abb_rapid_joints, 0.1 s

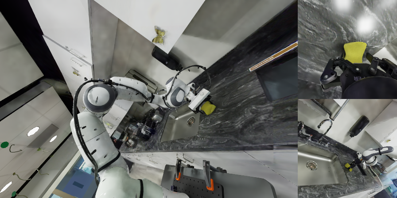R joints -23 31 11 -125 4 159 -57, 560 -105 18, 9 11 -99, -61 79 3, 88. Camera 42 -514 477, 60 79 -13, 36 -41 -84
MoveAbsJ [-23.4,31.1,10.6,-125.3,3.9,159.4,-57.1], vmax, fine, tool0;
g_MoveTo 87.7;

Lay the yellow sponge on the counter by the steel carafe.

MoveAbsJ [-22.5,31.7,9.6,-125.2,3.0,161.3,-56.5], vmax, fine, tool0;
g_MoveTo 87.8;
